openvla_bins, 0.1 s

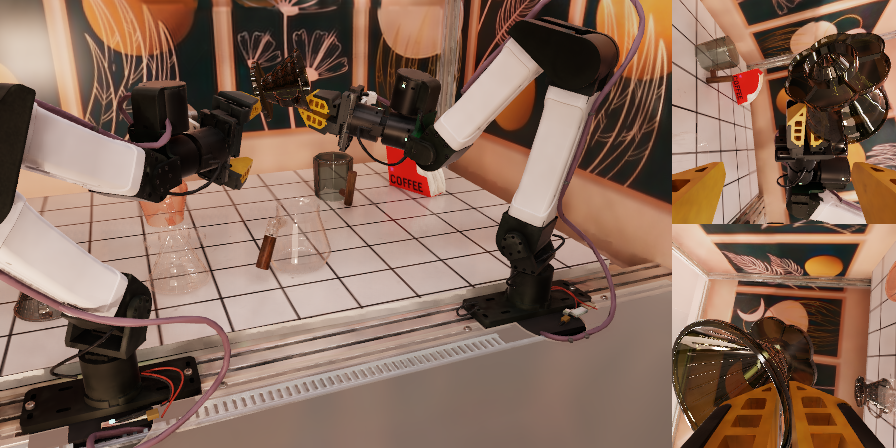R -52 -200 968, -95 -28 14, -19 87 46, 5. L -133 -136 882, 50 -32 81, 21 -86 -46, 80. Camera 467, 1 -92 -39

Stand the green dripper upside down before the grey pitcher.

129 124 126 130 128 131 0 137 122 132 133 137 123 220
